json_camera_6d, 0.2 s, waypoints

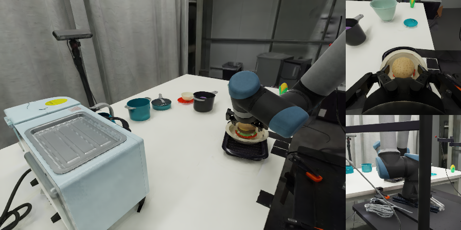R 287 42 706, 37 43 83, 84 23 -49, 85. Camera 435, -3 -89 -46
{"arm": {"position": [0.287, 0.042, 0.706], "rotation": [0.395, -0.877, 0.274, 0.841, 0.225, -0.492], "gripper": 0.085}}

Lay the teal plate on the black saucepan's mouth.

{"arm": {"position": [0.286, -0.009, 0.680], "rotation": [0.400, -0.876, 0.270, 0.838, 0.231, -0.494], "gripper": 0.045}}
